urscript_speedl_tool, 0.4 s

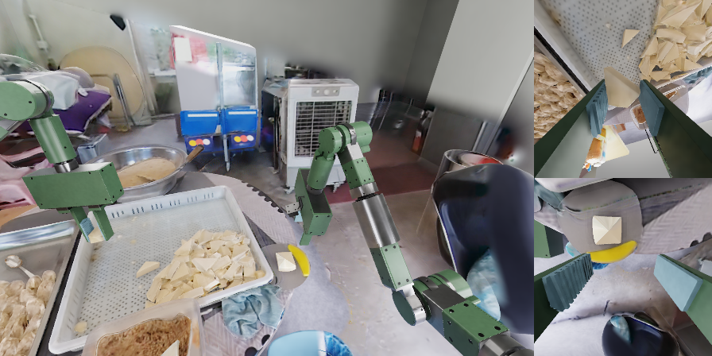R 100 464 518, -9 98 19, -11 -20 97, 70. L -357 386 411, 13 99 -10, 99 -13 -3, 33. Base. Camera 582, 1 51 86, 100 -2 0

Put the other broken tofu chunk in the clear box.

speedl(in_tool([0.000, 0.000, 0.000, 0.00, 0.00, 0.00]), a=5) # right
rq_move(48) # right
speedl(in_tool([-0.160, 0.119, -0.089, -0.09, -0.12, 0.65]), a=5) # left
rq_move(164) # left
set_base([0.000, 0.000, 0.000])
